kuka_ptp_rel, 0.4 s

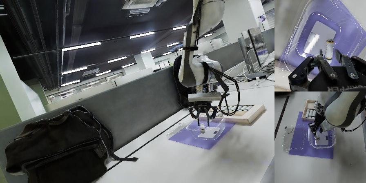R joints -16 33 14 -132 29 174 22, 550 -24 42, 19 15 -97, 81 53 24, 37. Camera 70 572 362, 85 -52 -5, -50 -79 -37

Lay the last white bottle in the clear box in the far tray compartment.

PTP_REL {A1 0.05, A2 0.05, A3 -0.10, A4 0.16, A5 -0.41, A6 -0.06, A7 -0.35}
GRIP(35.8)
